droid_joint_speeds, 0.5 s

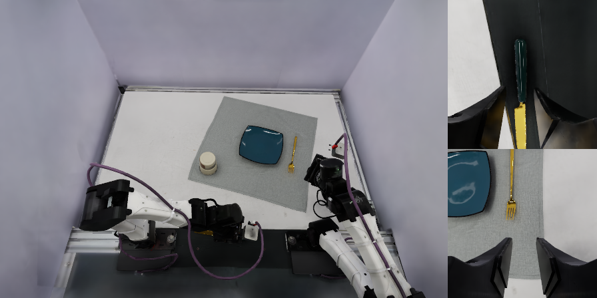R joints 16 32 38 -44 21 25, 207 -293 179, 81 -15 -57, -26 -96 -13, 29. L joints -84 81 37 -13 7 12, 18 3 40, -7 -56 -83, -99 13 -1, 33. Camera -178 33 962, 52 0 -86, 1 -100 1

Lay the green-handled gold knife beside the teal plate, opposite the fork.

[0.00, 0.00, 0.00, 0.00, 0.00, 0.00, 0.63, 0.00, 0.08, 0.00, -0.01, 0.00, 0.00, 0.61]
